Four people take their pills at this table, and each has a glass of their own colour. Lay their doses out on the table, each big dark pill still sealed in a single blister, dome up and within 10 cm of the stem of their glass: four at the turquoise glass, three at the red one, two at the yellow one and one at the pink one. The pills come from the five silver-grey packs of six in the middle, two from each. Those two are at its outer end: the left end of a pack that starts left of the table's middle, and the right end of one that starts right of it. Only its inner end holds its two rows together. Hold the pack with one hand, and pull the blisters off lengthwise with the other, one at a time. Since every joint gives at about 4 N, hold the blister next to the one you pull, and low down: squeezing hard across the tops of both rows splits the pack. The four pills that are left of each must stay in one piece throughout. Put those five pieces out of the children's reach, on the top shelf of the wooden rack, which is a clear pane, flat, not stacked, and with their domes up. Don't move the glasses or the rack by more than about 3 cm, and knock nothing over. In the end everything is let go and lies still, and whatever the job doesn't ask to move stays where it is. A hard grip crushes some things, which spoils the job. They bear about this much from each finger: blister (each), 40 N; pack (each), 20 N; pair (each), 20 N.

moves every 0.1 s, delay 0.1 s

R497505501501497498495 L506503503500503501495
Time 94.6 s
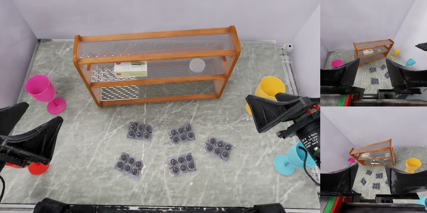C564 R555606307465503594585542531090 L444600295540491591589481459089

R493509503502494496495 L513505505501507502495
R488528508503488491490 L527519515499514505490
R483541511504483487490 L541530523498520507490
R480557515507477483490 L555542530497527510490
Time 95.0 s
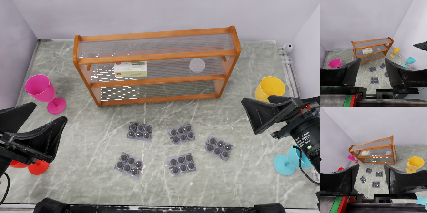C564 R553616310459508591585540535079 L448606298546496589587481454078

R476564516509472480490 L564548533498531512490
R475568516514469479490 L567550532501532512490
R474568516517466478490 L567548529504533511493
R475570514520466478490 L566546525508533509500
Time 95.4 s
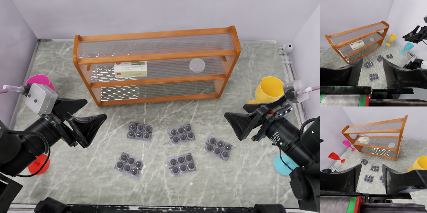C564 R546647315437520575577526558064 L469632312571518568571485431066

R477569512522466479490 L564542522512532507500
R479570509523471478490 L563544518514530505500
R481570506523475478490 L562543514516528503500
R478566504522480479490 L560543512517524502500
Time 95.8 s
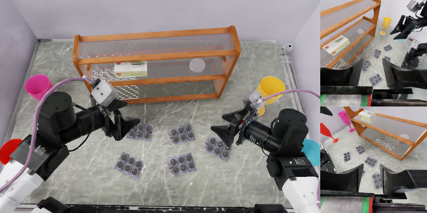C564 R542673317425530559565512575052 L485652318583526549553488416066

R474562504521483481490 L557544513516519501500
R474547507517488487494 L555545510516515500500
R478533512514494491500 L554544509515512499500
R484512514513497496500 L551542507515509498500
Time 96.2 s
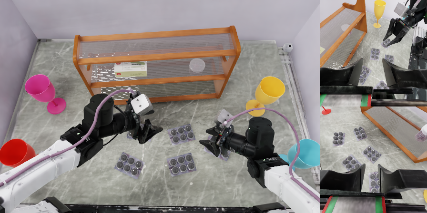C564 R534696315421539548552500585043 L502675320589531535538494408066

R488502513511498498500 L548540509514506498500
R493497509509499499500 L540531510512504497500
R496496506507499499500 L535523510511502496500
R497496503506499499500 L526507510510501495500
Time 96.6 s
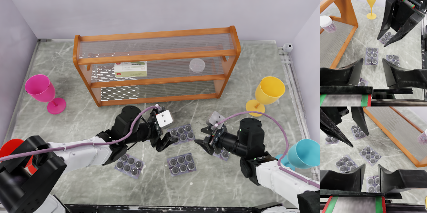C564 R532697317422537550552495586043 L514698319589535529532497405066

R497497502505498499500 L523495510509502494500
R497498501504498499500 L518482510509502493500
R497498500504498499500 L514478510508501493500
R498499500503498499500 L511480506507501494500
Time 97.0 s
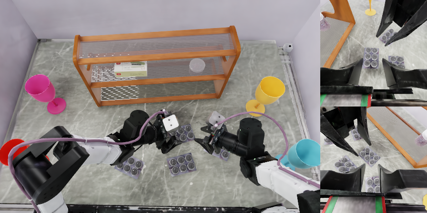C564 R532696318421536550551492586043 L517699321590533530532499405066

L509482504506501496500
L509484504506501496500
L508485503505501496500
L507486503505501497500
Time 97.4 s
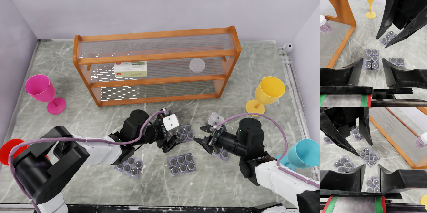C564 R531696318421536550550490586043 L518698321590531530532500405066

L505489503504501498500
L503493502
L501496501
L500498500
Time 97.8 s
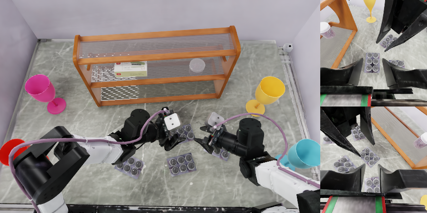C564 R531696318421536550550490586043 L519696322591528531531502405066

hold
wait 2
R494509506496500500500 L502509501498502501500
R490515512493500499500 L505517502497504503500
R489515513493500499500 L505519502497505503500
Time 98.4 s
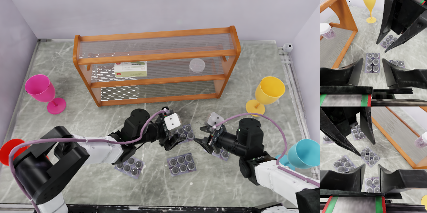C564 R531700317421540547549494587043 L520695323591528530531503405066

R489507517496500500500 L504526501495505505500
R491501517498500501500 L501529498493504505500
R491502515498500501500 L500528498493503505500
R491501513498500501500 L499526498493502504500
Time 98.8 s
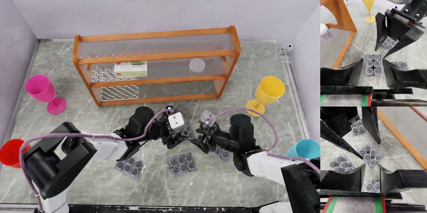C564 R529706320421544543548499588043 L522699324591529528528503404066

R492499510498500501500 L497525497494502504500
R494498510 L497524498494501504500
R495499510499501501500 L497522498494501504500
R496502509498501500500 L498522499494501503500
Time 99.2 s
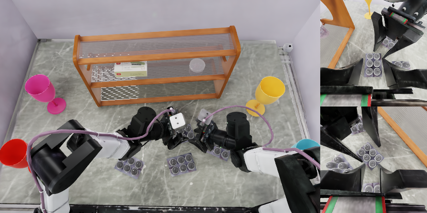C564 R528708320421546541547501588043 L522703324591532527528502404066

R495501509498501500500 L497522499494501503500
R495498509 L496521498494501503500
R496496508 L496517497495501503500
R497495507 L497513497496501502500
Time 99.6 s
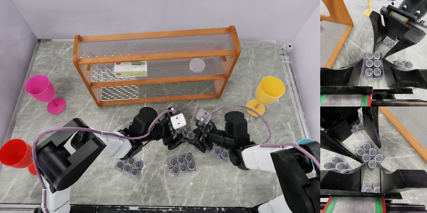C564 R527710321421547540546502589043 L522705324590533527528501404066

R498496507 L497512497496501502500
R498496507 L497512498496501502500
R498495507 L496512498496501502500
R498496506 L497511497496501502500
R498496505 L498509496496501502500
R498496504 L498508496497501501500
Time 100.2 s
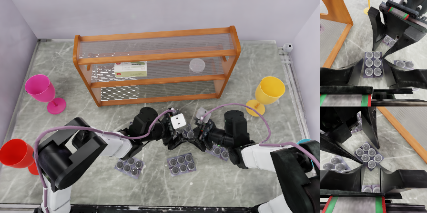C564 R527709322422547541548503588043 L522707324590535526528499404065

R498497502 L499505497
hold
R501501498
R501501498 L499498501
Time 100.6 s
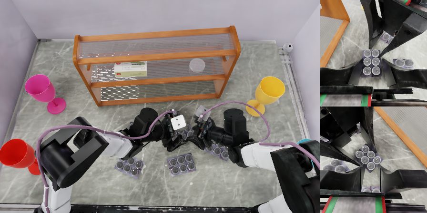C564 R526708323422547541548503588043 L522709323590536524526498404065

R501501499 L499498501
R501501499 L499498501
R501501499 L499498501
R501501499 L500498501
R501501499
R501501499
R501501499 L500498501
R501501499500500500495 L499498501500500500495
R501501499500500500495 L500498501500500500495
R501501499500500500490 L499498501500500500490
R501501499500500500490 L500498500500500500490
R501501499500500500490 L500498500500500500490
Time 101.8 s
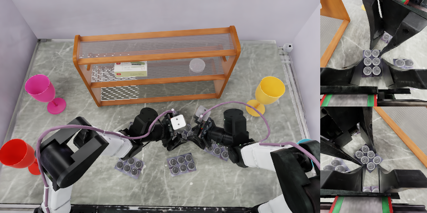C564 R527709323422547541548503588031 L522709323590536524527498404054

R501500500500500500490 L500499500500500500490
R500500500500500500490 L500499499500500500490
R500500501500500500490 L500498500500500500490
R501500501500500500490 L500499500500500500490
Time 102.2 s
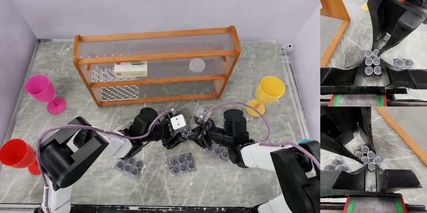C564 R527709322422547541547503588023 L522709323590536524527498404049

R501500501500500500495 L500499499500500500495
R500500501500500500495 L500499500500500500495
R501500499500499500495 L500499500500500500495
R502501498500498500505 L500499500500500500505
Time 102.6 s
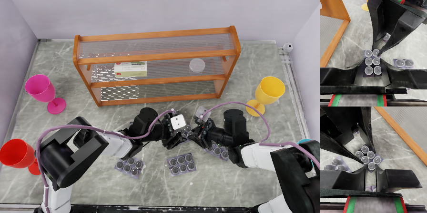C564 R527709322422547541547503588023 L522709323590536524527498404049

R506501499
R509501500
R513497501
R517493504
R518488506500502498500
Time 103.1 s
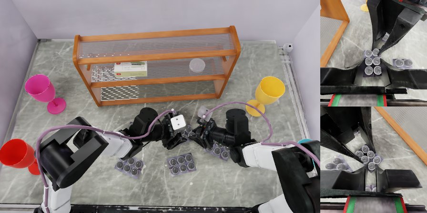C564 R529709322421546539546505588023 L522709323590536523526497403049

R515482507500504498500 L500499502
R520475515502513500500 L500499502
R531472525504523502500 L500499502
R548479536505536503500
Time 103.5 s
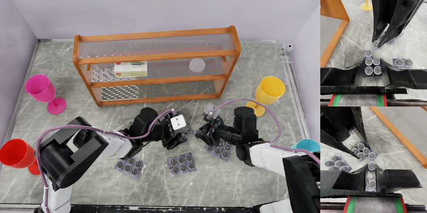C564 R535703326425546548555502584023 L522709323590536524526497404049

R559489541504546504500
R567495538505550506500
R573492538507552506500
R578486533510552506500
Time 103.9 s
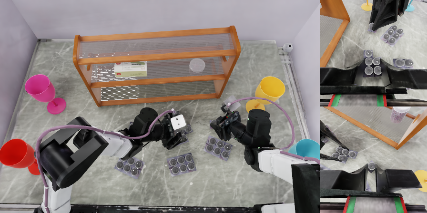C564 R554703334452544576585502552023 L522709323590536524527497404049

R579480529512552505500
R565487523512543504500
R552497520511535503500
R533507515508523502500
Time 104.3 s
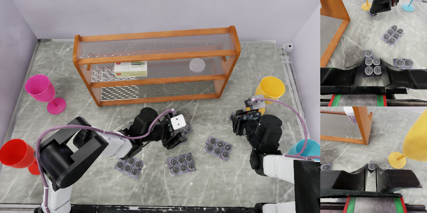C564 R573702340488537592599501513020 L522709323590536524527497404049

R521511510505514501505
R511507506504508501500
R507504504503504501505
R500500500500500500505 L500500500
